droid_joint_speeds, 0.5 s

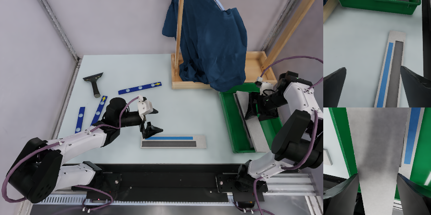R joints -25 92 69 -61 -18 -23, 263 -380 117, 22 25 -94, 3 -97 -25, 63. L joints -30 73 26 27 44 12, 229 42 154, 23 -95 -22, -97 -24 2, 87. Camera -126 11 858, 51 2 -86, 1 -100 -2

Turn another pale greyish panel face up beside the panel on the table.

[0.14, 0.02, -0.03, -0.10, -0.38, 0.14, 0.75, 0.06, 0.08, -0.08, 0.38, 0.04, -0.19, 0.00]
